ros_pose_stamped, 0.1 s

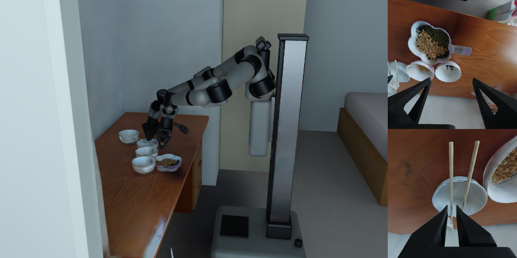R 568 -111 79, 22 -9 -97, 36 93 0, 17. L 440 143 161, 21 3 -98, -15 99 0, 88. Camera 76 1790 845, 12 -93 -34, -99 -13 0
right_pose: {position: {x: 0.5675, y: -0.1109, z: 0.0788}, orientation: {x: 0.181, y: 0.976, z: -0.022, w: 0.118}}
right_gripper: {position: 0.0170}
left_pose: {position: {x: 0.4401, y: 0.1426, z: 0.1605}, orientation: {x: -0.073, y: 0.992, z: 0.006, w: 0.107}}
left_gripper: {position: 0.0883}

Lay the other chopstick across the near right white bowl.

right_pose: {position: {x: 0.5676, y: -0.1120, z: 0.0861}, orientation: {x: 0.181, y: 0.976, z: -0.022, w: 0.118}}
right_gripper: {position: 0.0178}
left_pose: {position: {x: 0.4402, y: 0.1425, z: 0.1605}, orientation: {x: -0.073, y: 0.992, z: 0.006, w: 0.107}}
left_gripper: {position: 0.0899}
